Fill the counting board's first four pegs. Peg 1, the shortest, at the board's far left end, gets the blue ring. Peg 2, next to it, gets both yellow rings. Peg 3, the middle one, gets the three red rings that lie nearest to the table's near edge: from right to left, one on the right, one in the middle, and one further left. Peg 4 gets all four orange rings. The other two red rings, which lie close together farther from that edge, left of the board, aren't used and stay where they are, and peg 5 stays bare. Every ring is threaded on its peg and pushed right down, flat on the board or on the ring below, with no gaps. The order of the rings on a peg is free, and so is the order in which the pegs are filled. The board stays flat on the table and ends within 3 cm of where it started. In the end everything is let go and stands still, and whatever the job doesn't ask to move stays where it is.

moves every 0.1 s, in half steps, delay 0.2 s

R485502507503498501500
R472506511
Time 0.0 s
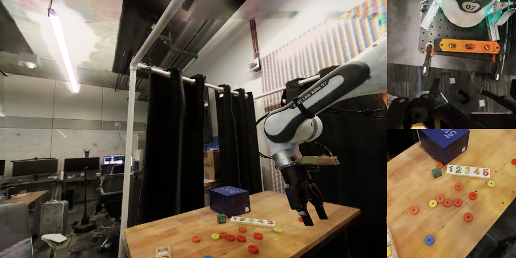C491 R587556368512593466414493450082e623458285

R445510519505494503500
R422514527508494504500
R414514527508494504500
R409512531508494504500
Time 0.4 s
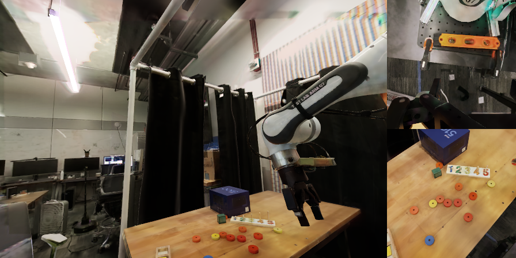C491 R584557370511594469415493448082e623458287

R406510534508494504500
R401510538508494504500
R421506529
R419506530503498503500
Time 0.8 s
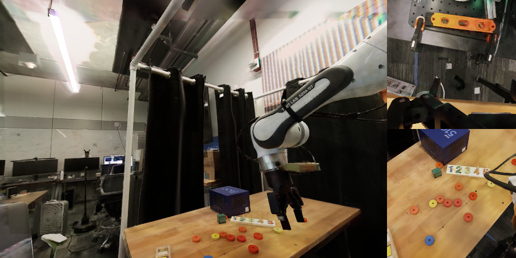C491 R572560375510596475418494443082e621455292

R416508533505498503500
R405510536506496505500
R422508527
R419510528503496503500
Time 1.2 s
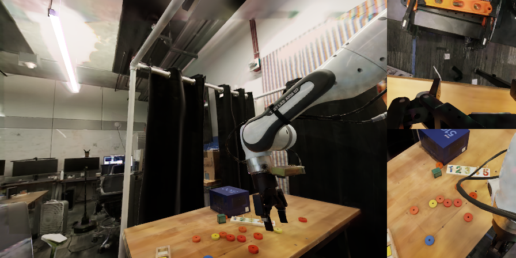C491 R561562379509597479420495441082e617453299

R413510531506496505500
R402512535508496504500
R420508525
R418510526503498503500
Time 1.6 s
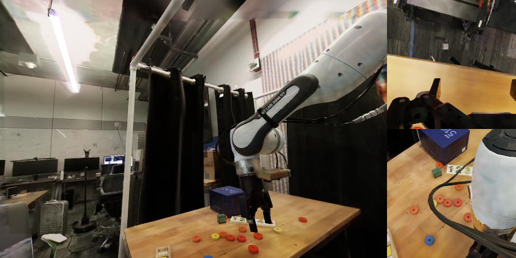C491 R550564383507598484422496437082e612451306

R413512531504496505500
R405512536506496506500
R420510527503498503500
R419512528505498503500
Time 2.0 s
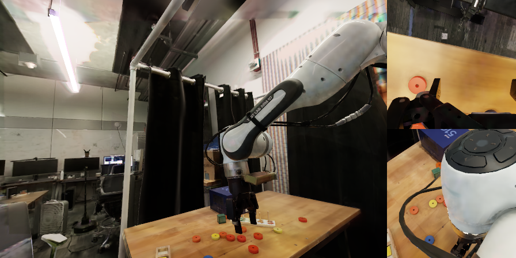C491 R539566388506599488424497435082e607450313

R413512531505496503500
R405514536508494504500
R424512530507496502500
R424516532506496500500
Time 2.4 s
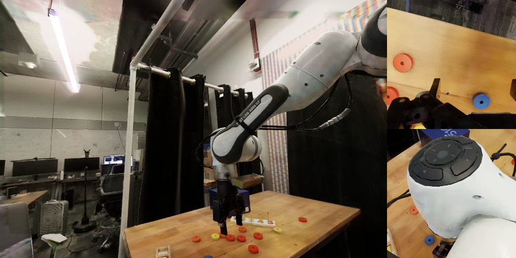C491 R528568391503600491426496432082e602450319

R429516533506496500500
R429516535509496501500
R440514529506496500500
R451516524506498500500
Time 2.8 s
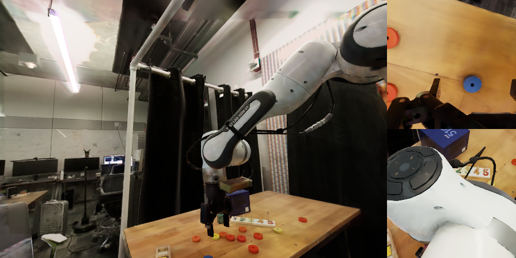C491 R518570395501600495428497430082e597451325

R458516520
R464516518504498499500
R467514517
R471512515504498499500
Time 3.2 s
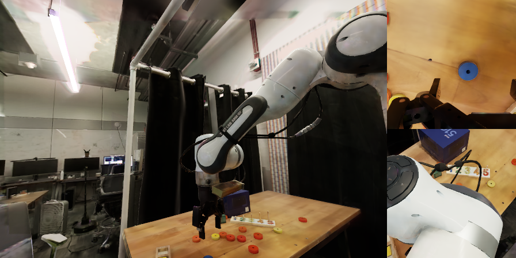C491 R511573398500600498430498429082e593452330

R477508514
R482510510
R485512507
R487516506
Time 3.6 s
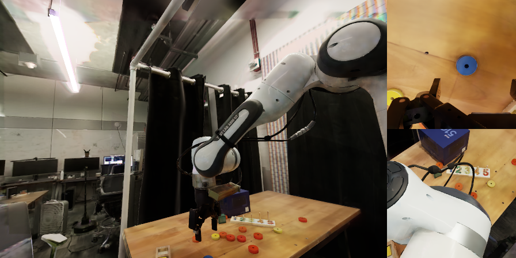C491 R508575399500600499431499428082e590453333

R487512506
R489508506
R491502505
R492498507
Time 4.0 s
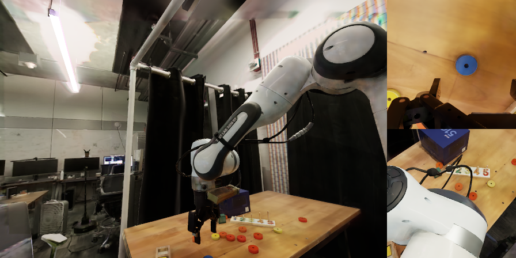C491 R508577399500600499431499428082e589453334

R494498506
R493498504
R496500501
hold
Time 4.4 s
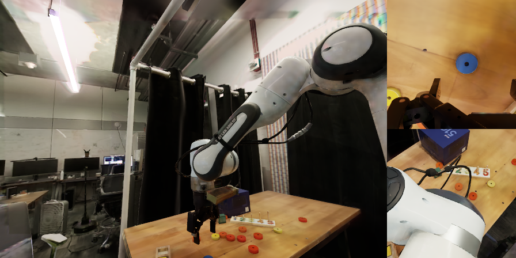C491 R507577400500600500431499428082e589453335

hold
hold
hold
R504498499
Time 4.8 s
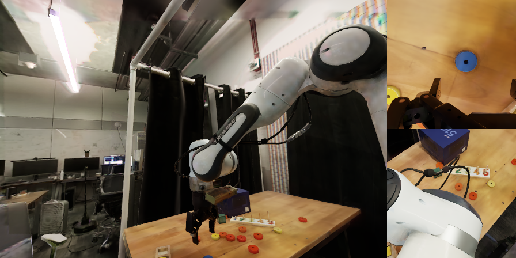C491 R506577400500600500431500428082e588454335

R504498499
R504498499
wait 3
R502506499500500500472
R504516499500500500472
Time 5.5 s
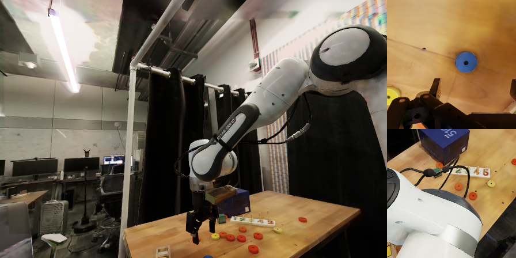C491 R506577400500600499431500428082e588454335

R506534498501500502474
R510552497501500502484
R508548500501500502493
R507552502
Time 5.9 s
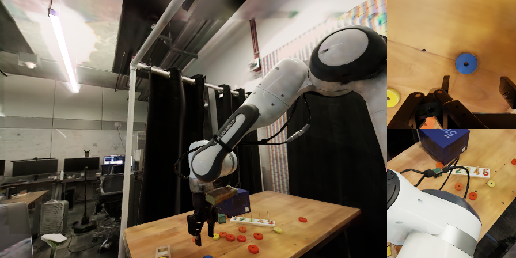C491 R507578400501600499431500428057e588454336

R506548505
R506542505
R506540505
R505536503
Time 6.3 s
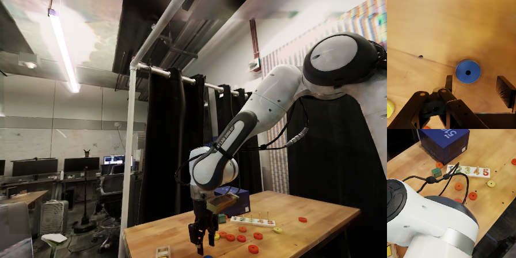C491 R507585399502600498431500428054e586455338

R505532503
R505526503
R503524503
R504524505
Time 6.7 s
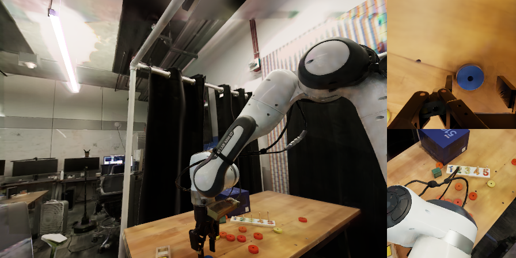C491 R508589399502600498431500428054e584456341

R504522505
R503520503
R505520503
R505516503
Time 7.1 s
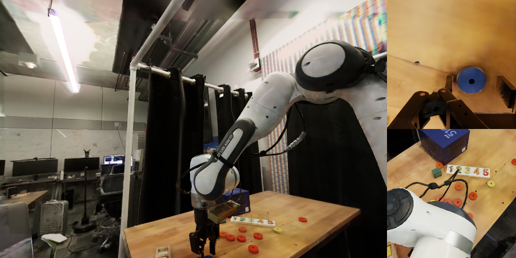C491 R508591399502600498431500428054e584457342

R505512503
R503510503
R503508503
R504506501
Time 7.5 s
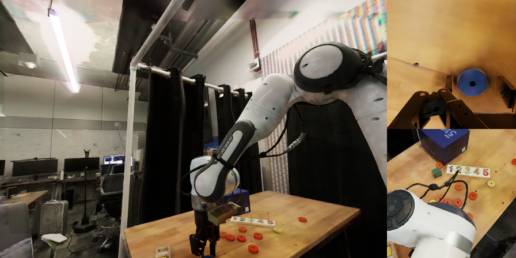C491 R508592399501600498431499428054e583457342

R504504501
hold
hold
hold
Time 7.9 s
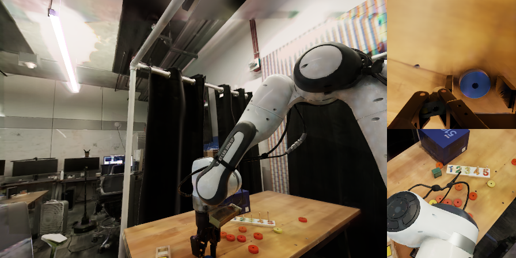C491 R508593399500600499431499428054e583457342

hold
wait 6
R499496498502500499460
R499498498502500499460
R499498498500500500460
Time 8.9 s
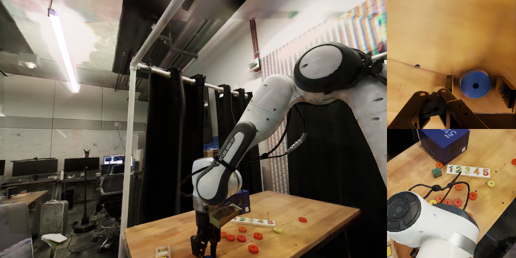C491 R508593400500600499431499428052e583457342

R501500497500500500460
R503504497500500500464
R503504497500500500464
R502502499500500500464
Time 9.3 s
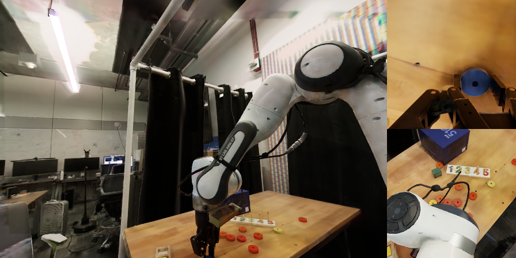C491 R508593400500600500431500428036e583457342

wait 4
R503488503
R506474506
R520466531
R533458552
R540458561
R546466572
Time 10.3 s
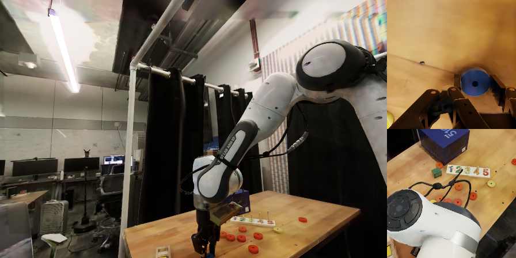C491 R509591402499600501430501429036e584456341

R546472578496496499490
R545478582494496500490
R529484564494496500490
R527488565494496500490
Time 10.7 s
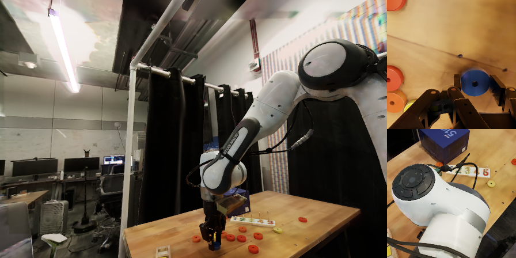C491 R517587412500600503430502429036e587456341

R526492569492496500490
R529494579492496500490
R522498569492498500490
R523500572492498502490
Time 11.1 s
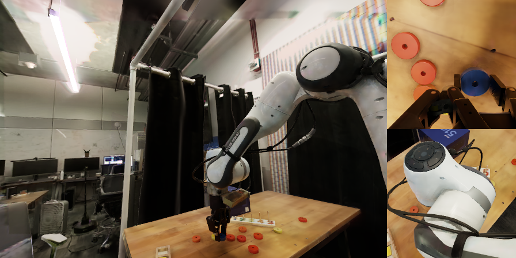C491 R524585421501600503430503429036e589456343

R524500576492496502490
R528498583492496502490
R520498569492496502490
R521500573492496502490
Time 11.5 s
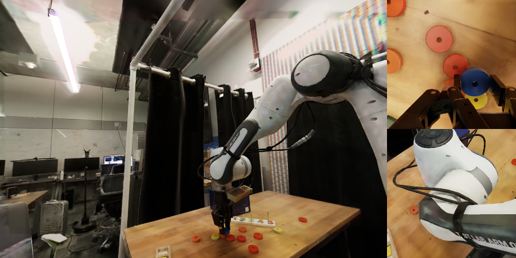C491 R531584431501600503430503429036e589457346

R522500577492496502490
R527500586492496502490
R520500571490496503490
R522502577490498503490
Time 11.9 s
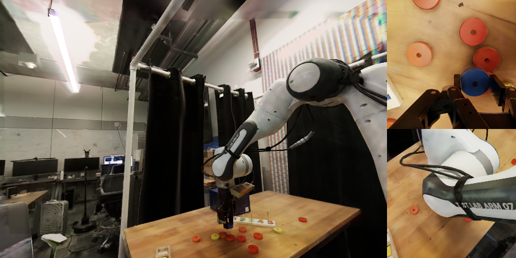C491 R537583441501600503430504429036e590458350

R523502581491496505490
R528500590493496504490
R519502574493496504490
R522504575493496504490
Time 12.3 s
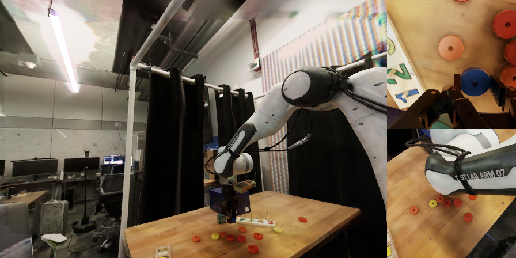C491 R543582450502600503430503429036e590460355

R518504572493496504490
R518504572493496504490
R513504561491498505490
R509506556491498505490
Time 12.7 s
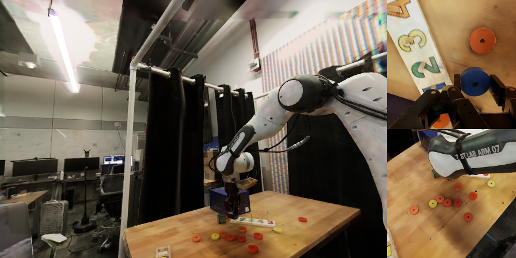C491 R549582460502600503430504429036e590463360

R503508549493496504490
R499510544493496504490
R499510538493496504490
R499510536493496504490
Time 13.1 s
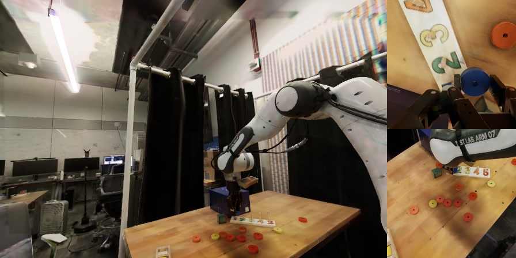C491 R552582466502600503430503429036e591465363

R498508532493496504490
R497510530494496506490
R494512529494496506490
R494514527494496506490
